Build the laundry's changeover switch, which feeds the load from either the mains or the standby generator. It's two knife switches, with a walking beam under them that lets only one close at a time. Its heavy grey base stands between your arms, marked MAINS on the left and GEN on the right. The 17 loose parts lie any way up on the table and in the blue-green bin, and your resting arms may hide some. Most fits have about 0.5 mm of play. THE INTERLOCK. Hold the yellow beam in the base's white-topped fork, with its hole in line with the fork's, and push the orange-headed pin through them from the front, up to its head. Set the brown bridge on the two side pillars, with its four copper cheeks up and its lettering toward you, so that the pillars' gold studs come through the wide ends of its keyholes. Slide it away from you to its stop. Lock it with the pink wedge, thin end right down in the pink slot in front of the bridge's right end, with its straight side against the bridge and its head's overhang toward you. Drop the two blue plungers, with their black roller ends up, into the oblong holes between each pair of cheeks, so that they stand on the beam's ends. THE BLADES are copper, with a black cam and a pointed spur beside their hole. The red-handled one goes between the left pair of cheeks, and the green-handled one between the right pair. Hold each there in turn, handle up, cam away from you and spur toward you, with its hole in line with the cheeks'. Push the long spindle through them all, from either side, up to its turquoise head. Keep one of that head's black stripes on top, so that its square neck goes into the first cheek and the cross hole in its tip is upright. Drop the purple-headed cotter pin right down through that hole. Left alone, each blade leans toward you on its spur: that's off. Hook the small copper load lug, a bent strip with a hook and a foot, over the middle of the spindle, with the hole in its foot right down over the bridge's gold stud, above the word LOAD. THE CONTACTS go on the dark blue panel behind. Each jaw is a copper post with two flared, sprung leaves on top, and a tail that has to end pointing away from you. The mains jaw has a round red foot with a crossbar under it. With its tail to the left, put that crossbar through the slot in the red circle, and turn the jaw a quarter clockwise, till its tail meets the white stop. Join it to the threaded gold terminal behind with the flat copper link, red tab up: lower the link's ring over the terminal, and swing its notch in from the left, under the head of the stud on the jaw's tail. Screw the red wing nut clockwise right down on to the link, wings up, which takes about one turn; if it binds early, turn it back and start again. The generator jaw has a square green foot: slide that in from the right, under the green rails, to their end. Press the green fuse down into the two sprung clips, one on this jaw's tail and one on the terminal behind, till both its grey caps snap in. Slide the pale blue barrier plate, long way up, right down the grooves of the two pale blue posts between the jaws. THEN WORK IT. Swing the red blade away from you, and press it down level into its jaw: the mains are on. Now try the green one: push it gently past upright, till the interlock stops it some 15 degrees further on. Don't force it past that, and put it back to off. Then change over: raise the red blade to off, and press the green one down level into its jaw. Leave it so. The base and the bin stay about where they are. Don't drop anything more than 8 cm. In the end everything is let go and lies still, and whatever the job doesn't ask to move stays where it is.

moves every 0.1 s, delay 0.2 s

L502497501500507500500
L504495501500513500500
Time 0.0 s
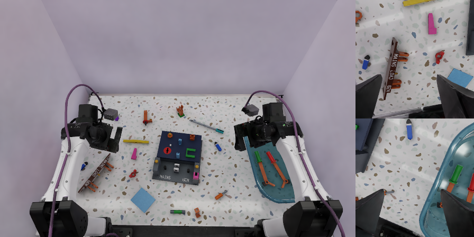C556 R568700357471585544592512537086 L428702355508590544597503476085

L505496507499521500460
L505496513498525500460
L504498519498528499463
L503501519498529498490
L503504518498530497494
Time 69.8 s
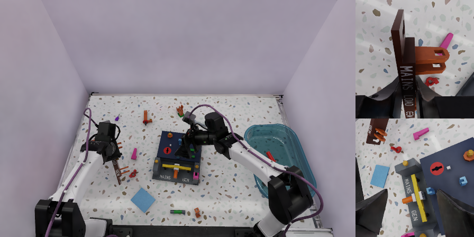C556 R497706356410540516533542584075 L430720354481585549591497541018

R470512504494497505500 L519480516519480476490
R474500502498496505500 L518477517519480475490
R479490502502497506500 L518474518520480475490
R486486505503498506500 L516472519520480474490
R489486505503498505500 L514472520520480474490
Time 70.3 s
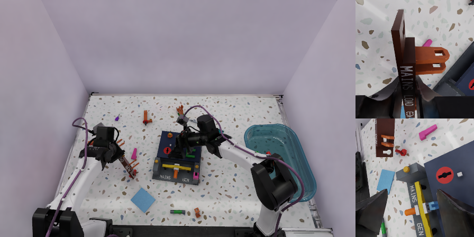C556 R491715357409539510532552579075 L435719356489582556577471557018

R490488504503498504500 L514471520519481473490
R490489503503497504500 L514469521519481473490
R491490503503498504500 L516467522520483473490
R493495501501498503500 L516465523522483473490
R496499499 L518464525524485473490
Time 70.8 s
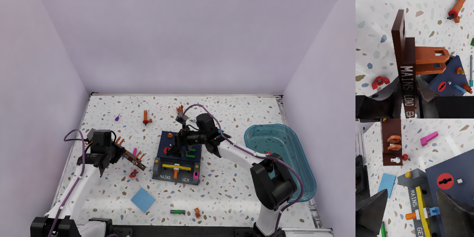C556 R489712358407536511529551581075 L439717358496577564553447567018

R498501499 L519462527525487473490
L529468526527493476490
L538474524529499480490
L533474519525501486490
L531474517522503489490
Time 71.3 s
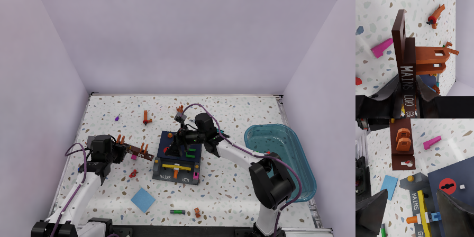C556 R488711358407534510527551581075 L445718362504566575529428562018

L525471518520502491490
L525476515518503492490
L523482511515503493490
L518484510512502494490
L514482510511501494490
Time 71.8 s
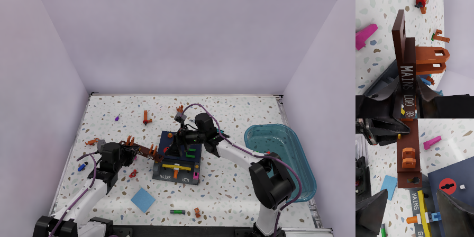C556 R488711358407534510527551581075 L454721361513558581528420553018

L513481510511500495490
L512482509510500495490
L512484508509500495490
L511484508509500495490
L511484508509500495490
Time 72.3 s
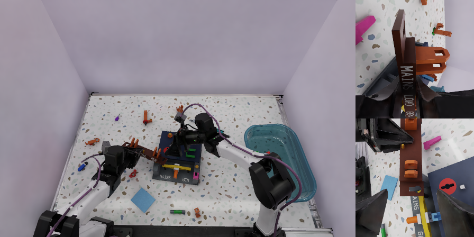C556 R488711358407534510527551581075 L458723361516556581529419551018

L509482508509500495490
L507481509508499496490
L506481509508499496490
L506481509507499496490
L506481509507499496490
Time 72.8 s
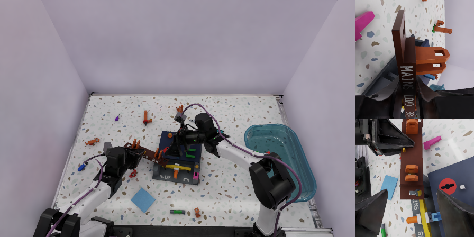C556 R488711358407534510527551581075 L459724360517555582529418549018

L505481509507499496490
L505482509507499496490
L503483508507499497490
L502487506505499498490
L501491504503499499490
L500494502
